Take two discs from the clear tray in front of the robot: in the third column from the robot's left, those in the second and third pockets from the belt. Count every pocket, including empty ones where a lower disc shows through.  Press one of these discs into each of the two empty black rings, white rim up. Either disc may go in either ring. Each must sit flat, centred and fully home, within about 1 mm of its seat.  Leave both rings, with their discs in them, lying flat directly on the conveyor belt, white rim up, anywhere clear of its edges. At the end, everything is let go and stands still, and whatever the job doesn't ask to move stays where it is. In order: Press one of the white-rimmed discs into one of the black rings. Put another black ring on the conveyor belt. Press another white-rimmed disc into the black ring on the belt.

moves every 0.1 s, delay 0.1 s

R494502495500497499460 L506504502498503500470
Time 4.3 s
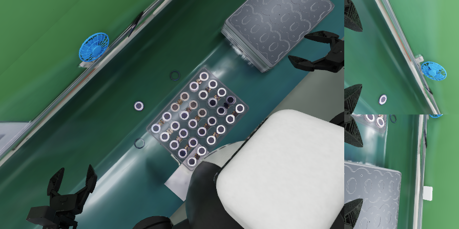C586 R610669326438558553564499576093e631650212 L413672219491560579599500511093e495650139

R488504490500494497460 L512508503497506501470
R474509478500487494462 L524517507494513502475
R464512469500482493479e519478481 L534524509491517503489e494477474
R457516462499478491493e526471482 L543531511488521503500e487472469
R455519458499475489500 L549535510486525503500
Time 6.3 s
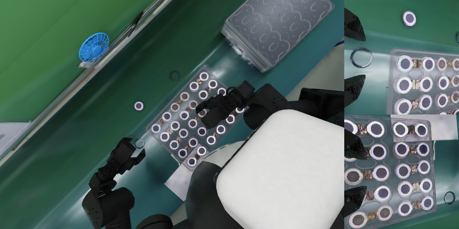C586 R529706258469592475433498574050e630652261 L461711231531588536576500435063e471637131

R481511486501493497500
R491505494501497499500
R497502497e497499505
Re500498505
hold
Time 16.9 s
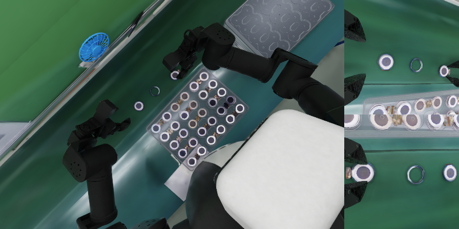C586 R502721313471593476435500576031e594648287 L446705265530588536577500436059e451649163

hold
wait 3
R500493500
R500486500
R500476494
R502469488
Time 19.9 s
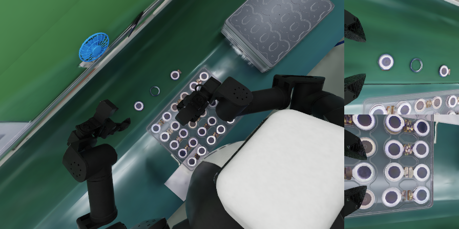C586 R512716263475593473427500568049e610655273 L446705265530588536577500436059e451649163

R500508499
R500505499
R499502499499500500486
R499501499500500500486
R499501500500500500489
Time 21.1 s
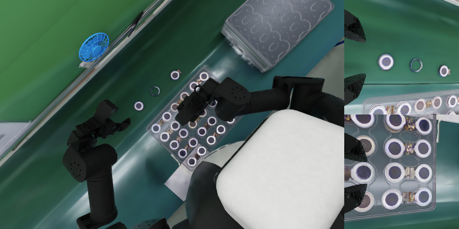C586 R512719263475593473427500568041e610655273 L446705265530588536577500436059e451649163

R495480504
R491477509500501501500
R478485522500503501500
R469496532500504501500
R464502540501505500500
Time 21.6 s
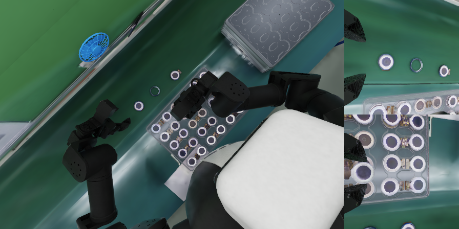C586 R507712269474593473429500570041e604654276 L446705265530588536577500436059e451649163

R461504542501506500500
R464503538500505500500
R470502533500504500500
R478501524501503500500
R485500516500502500500
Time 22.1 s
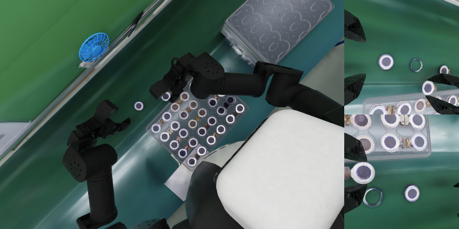C586 R490714286472593476435500576041e588652280 L446705265530588536577500436059e451649163

R493500507
R498499503
hold
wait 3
R492501503
R485504506
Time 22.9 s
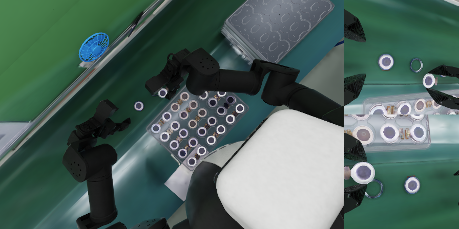C586 R487714289472593476436501576041e584651281 L446705265530588536577500436059e451649163

R478508511
R475511513
R483514510
R492515505
R499516502e498496505
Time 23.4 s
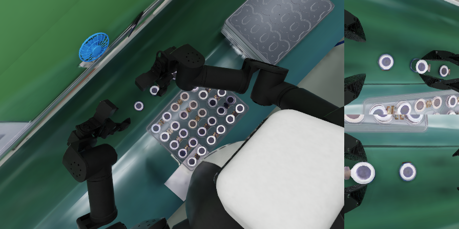C586 R478719294471593476435500576041e575649281 L446705265530588536577500436059e451649163

R500514500e500495506
R502510503
R502508502
R501504501
hold
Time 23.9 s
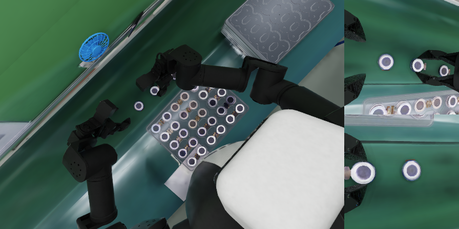C586 R477725294472593476436500577041e574648282 L446705265530588536577500436059e451649163

hold
hold
R500500499500500500514
R500500499500500500507
R500496500500500500505
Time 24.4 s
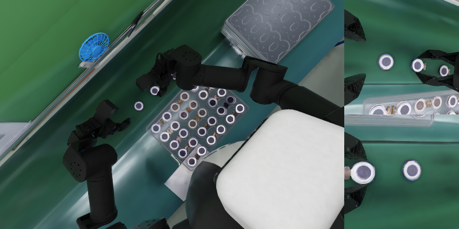C586 R477724294472593476436500576049e574648283 L446705265530588536577500436059e451649163

R500492501
R500492501500500500482
R500493502501500500482e503493510
R501497502501500500486e502493510
R501500504501500500494
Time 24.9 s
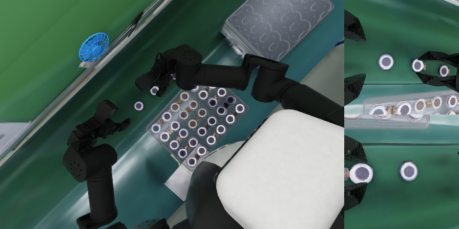C586 R477722293471593475436500577034e574647284 L446705265530588536577500436059e451649163

R501504502
R501505502
R500505501
R500505500
R500505500e500496505
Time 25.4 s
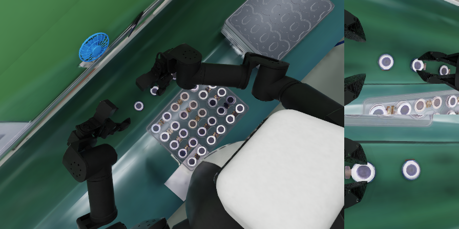C586 R477724294471593476436500577031e574646285 L446705265530588536577500436059e451649163

R501505500e500495506
R502503503
R501502503
R501498502
R501494502
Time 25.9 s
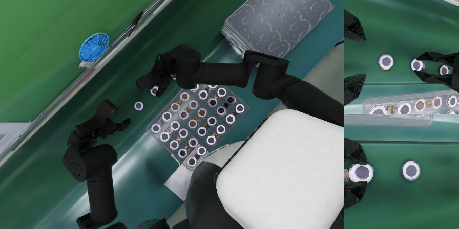C586 R477725294471593475436500577031e574645286 L446705265530588536577500436059e451649163

R501489502
R501487503
R501492503e502494508
R500497503e501495506
R501499503
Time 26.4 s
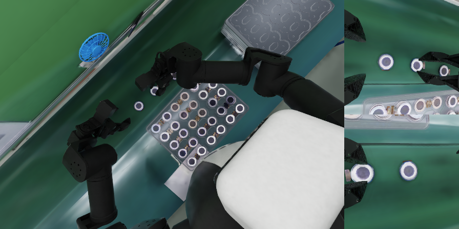C586 R477721294471592475436500577031e575644288 L446705265530588536577500436059e451649163

hold
hold
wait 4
R500493500500500500529
R500486500500500500529
R504472503500500500522
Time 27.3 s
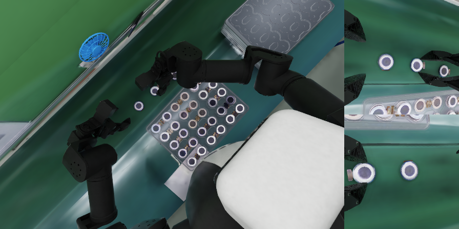C586 R478719294471593476436500577044e576643289 L446705265530588536577500436059e451649163

R510462506500500500509
R517460512
R523464514
R519475512
R512483507
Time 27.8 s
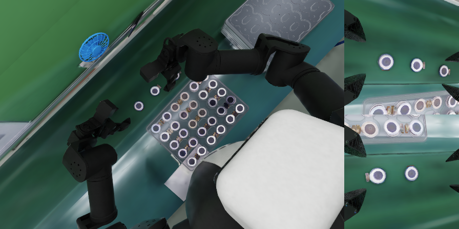C586 R486703298472593476436501577060e583638295 L446705265530588536577500436059e451649163

R505492502
R501497501
hold
hold
hold
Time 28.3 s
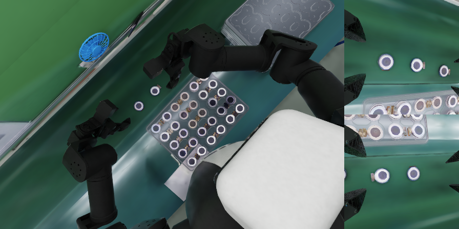C586 R488700300472593476436500577060e586637297 L446705265530588536577500436059e451649163

hold
hold
hold
hold
hold
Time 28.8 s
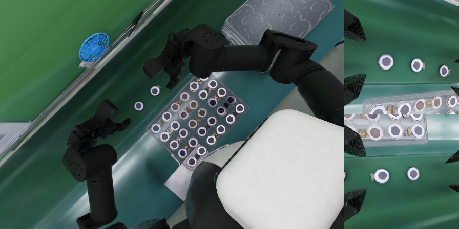C586 R488700300471593476436500577060e586637297 L446705265530588536577500436059e451649163

hold
hold
hold
hold
hold
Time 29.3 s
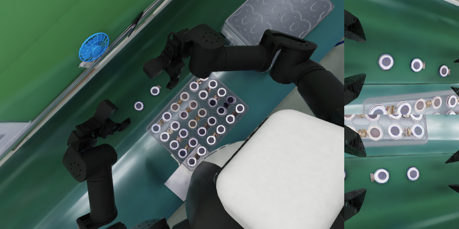C586 R488700300471593476436500577060e586637297 L446705265530588536577500436059e451649163

done
